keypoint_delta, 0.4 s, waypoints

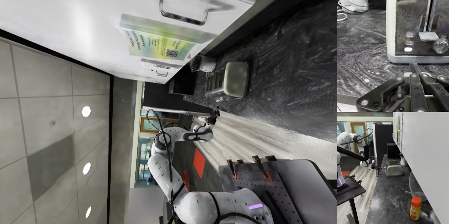R -627 580 553, 56 34 76, 81 -1 -59, 0. Camera 631, -81 15 57, 18 98 0

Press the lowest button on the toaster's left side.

R519507526499501499499501499
